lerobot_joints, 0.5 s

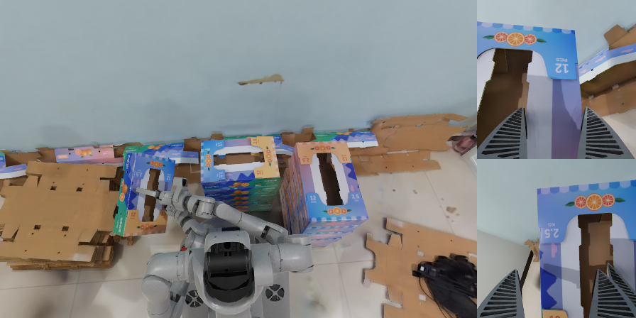R joints -31 -3 -59 -115 92 -16 -48, 389 373 593, 42 84 -34, 25 -47 -85, 119. L joints 81 11 21 -132 28 58 36, 442 344 432, 77 57 -29, 20 -65 -74, 93. Camera -142 -30 1746, 50 -2 -86, -7 -100 -1
{"right_j1.pos": -31.4, "right_j2.pos": -3.5, "right_j3.pos": -59.2, "right_j4.pos": -115.0, "right_j5.pos": 91.6, "right_j6.pos": -15.6, "right_j7.pos": -48.5, "right_grip.pos": 99, "left_j1.pos": 81.4, "left_j2.pos": 10.5, "left_j3.pos": 21.2, "left_j4.pos": -132.2, "left_j5.pos": 27.8, "left_j6.pos": 58.1, "left_j7.pos": 36.2, "left_grip.pos": 77}

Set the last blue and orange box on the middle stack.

{"right_j1.pos": -30.0, "right_j2.pos": -2.6, "right_j3.pos": -59.9, "right_j4.pos": -113.0, "right_j5.pos": 91.3, "right_j6.pos": -16.2, "right_j7.pos": -48.6, "right_grip.pos": 100, "left_j1.pos": 81.4, "left_j2.pos": 10.5, "left_j3.pos": 21.2, "left_j4.pos": -132.2, "left_j5.pos": 27.8, "left_j6.pos": 58.1, "left_j7.pos": 36.2, "left_grip.pos": 72}
